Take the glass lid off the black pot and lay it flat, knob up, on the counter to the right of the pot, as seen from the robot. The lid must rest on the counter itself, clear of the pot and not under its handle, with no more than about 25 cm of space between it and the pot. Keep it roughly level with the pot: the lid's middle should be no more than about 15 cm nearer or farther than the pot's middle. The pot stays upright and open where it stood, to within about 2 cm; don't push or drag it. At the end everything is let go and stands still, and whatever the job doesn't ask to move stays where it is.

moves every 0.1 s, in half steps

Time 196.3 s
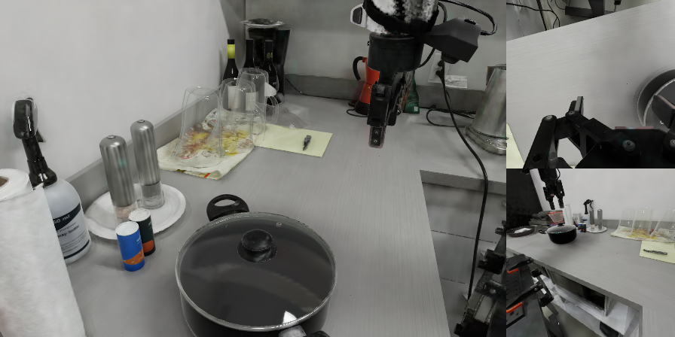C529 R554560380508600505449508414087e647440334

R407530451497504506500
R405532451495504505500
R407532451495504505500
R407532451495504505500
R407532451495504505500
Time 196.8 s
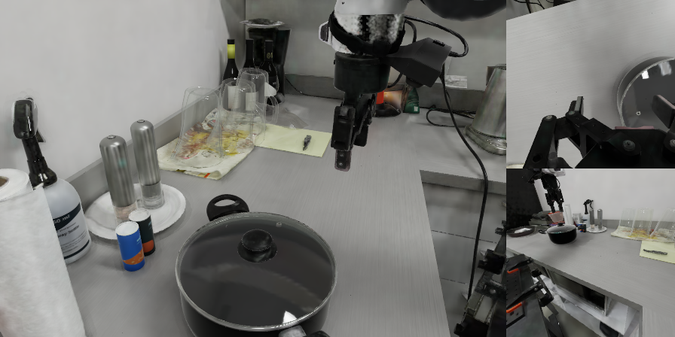C529 R540565371506600503448506415087e637441339

R407532451497504504500
R407532451497504504500
R405534453
R406534455499502504500
R406534457
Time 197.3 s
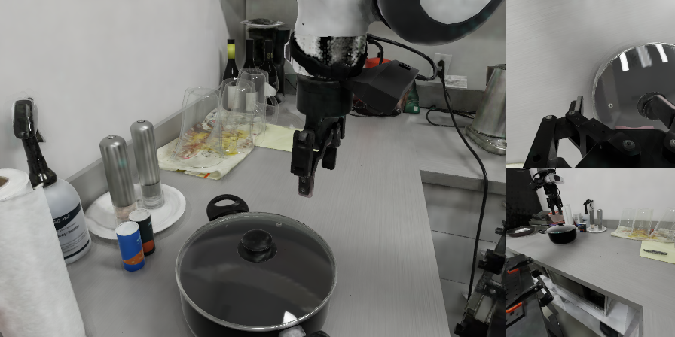C529 R525571360504600501448503415087e625445343

R406534457499502504500
R412532460
R430524471
R437520477499502504500
R447516480
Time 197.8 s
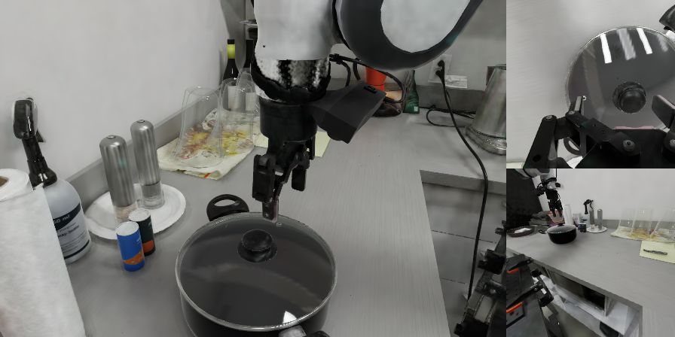C529 R513576353503600500448502415087e615450346

R450514483
R456512484
R462512485
R471508491
R475506494
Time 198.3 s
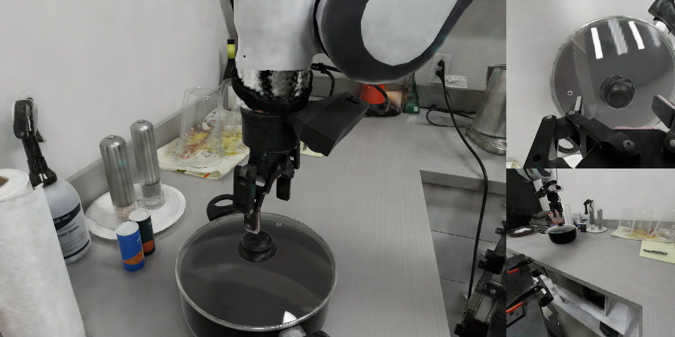C529 R507578350502600500448501415087e611453347

R477506494500502502500
R477506494
R477506492
R477506492
R481504495
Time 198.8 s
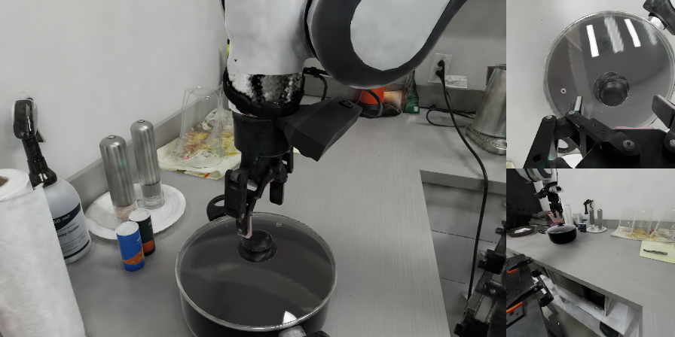C529 R505579349502600499448500415087e609454347

R484502497
R490500500
R492500501
R494500501
R494500501
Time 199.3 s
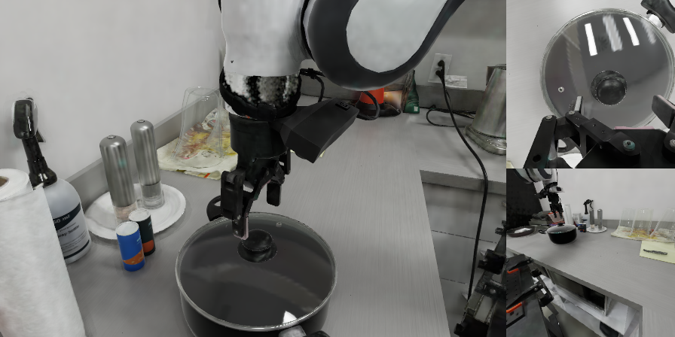C529 R504579348501600499447500415087e608454347

R494500501
R496500499
hold
hold
hold
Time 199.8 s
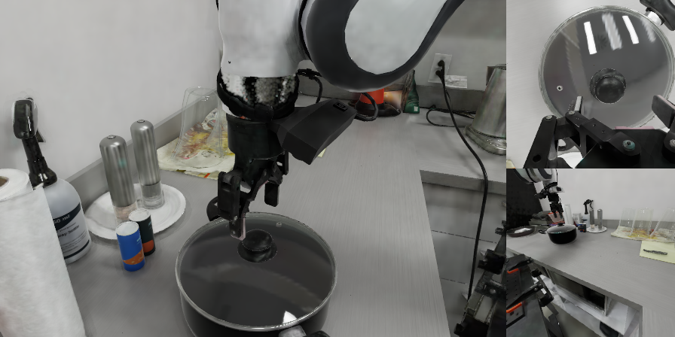C529 R503579348501600500447500415087e607455347

hold
R504510503
R507520505
R509536506
R509548508
R507546507
R507542507
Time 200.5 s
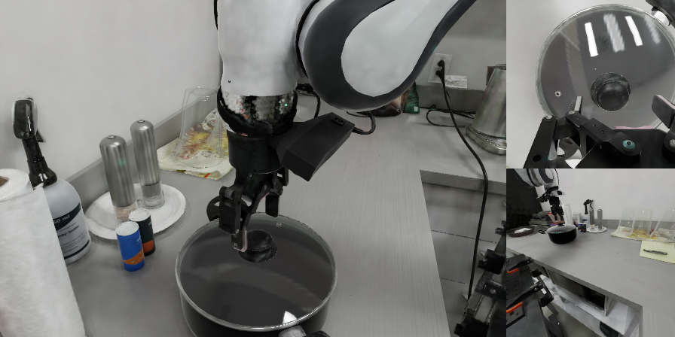C529 R504585348503600499447501415087e605457348

R505532507
R505522507
R505514507
R505508507
R505504505
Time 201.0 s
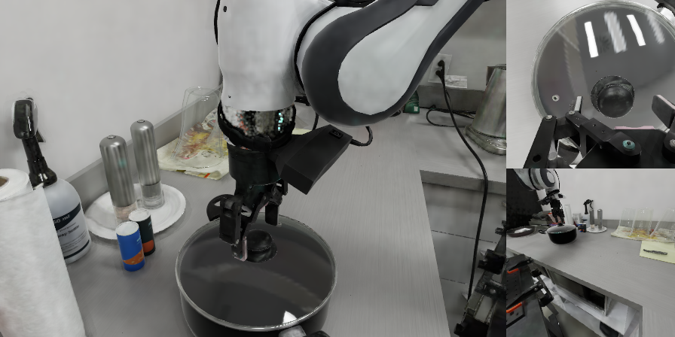C529 R504588349503600499447501415087e603458349

R505504505
R505502505
R507502505
R508502503502500502460
R508500501502500502460
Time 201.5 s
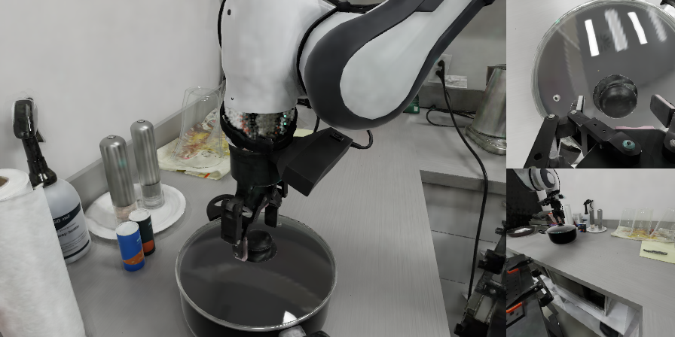C529 R504589349501600499447500415079e603458349

R506496499502500502460
R504492499502500500460
R504490501502500500460
R504490501500500500460
R506496499500500498460
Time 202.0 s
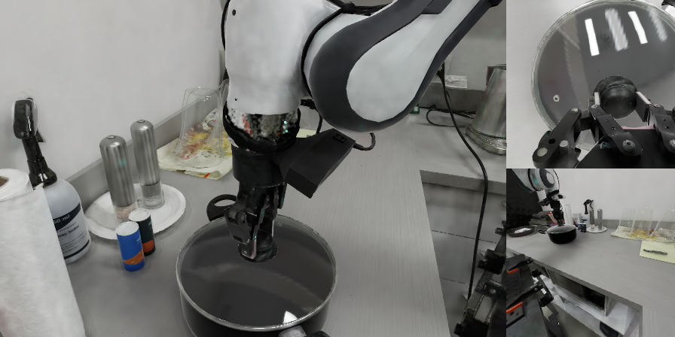C529 R504589349500600500447500415047e604458349

R504496501500500500460
R502496500500500500460
R502496500
R502496500
R502496500
R502496500
R500484500
R500470500
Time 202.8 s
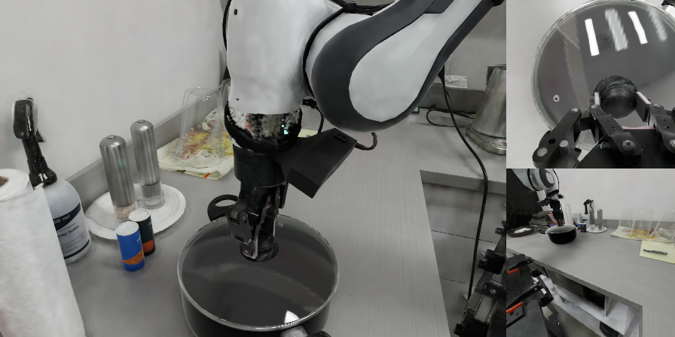C529 R505589349500600500447500415047e604457349

R498432500
R498396500
R496406497
R495428495
R493460495
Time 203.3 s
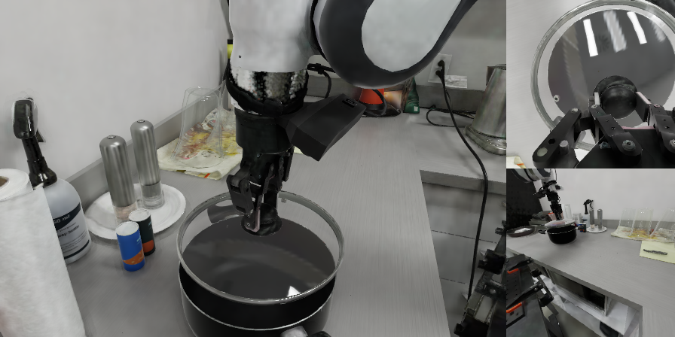C529 R505576350500600502446502416047e610453346

R493486495494498499490
R492500497494498499490
R492502499
R490502500
R490502498
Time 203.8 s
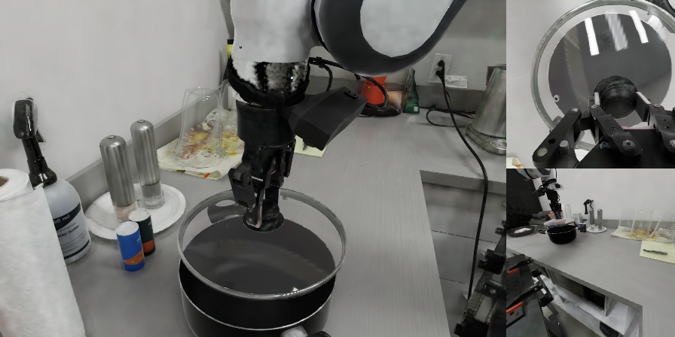C529 R506575350500600500447500415047e611452346

R488502498
R490502498
R490502498
R494502499
hold
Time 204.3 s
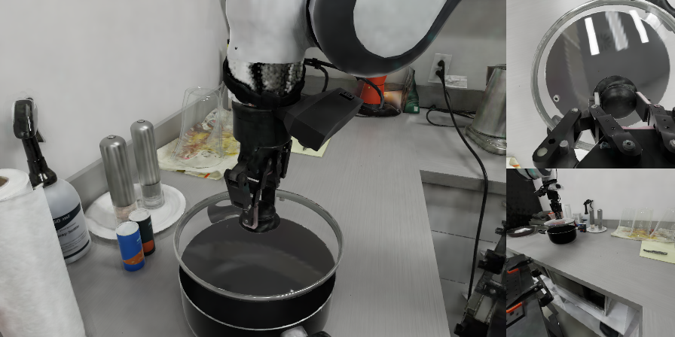C529 R504576349500600500447500415047e610453347

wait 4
R505498509
R507498519
R518498548
R526498574
R535498591
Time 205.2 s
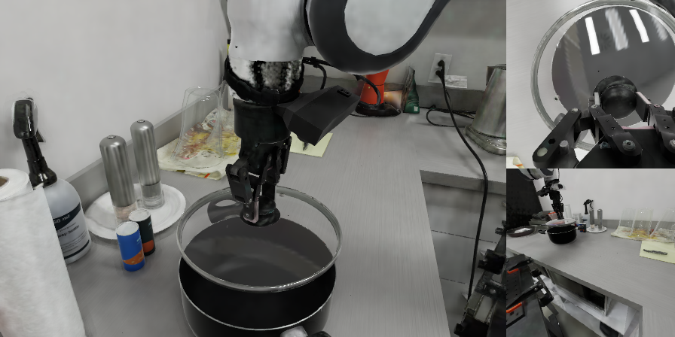C529 R505576355501600499447500415047e610453348

R541498601
R546496599
R547496593
R549494590
R550492588
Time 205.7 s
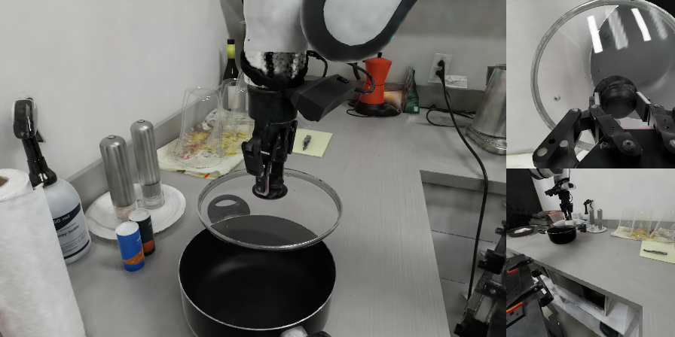C529 R510577374501600499446500416047e612453353

R550490586
R552490588
R552490588
R552490588
R550490588
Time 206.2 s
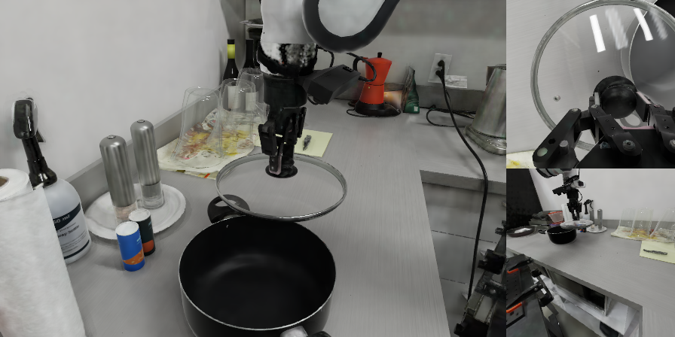C529 R516577391502600499446500416047e614453357

R547490589
R546490587
R541492588
R539494590
R535496591
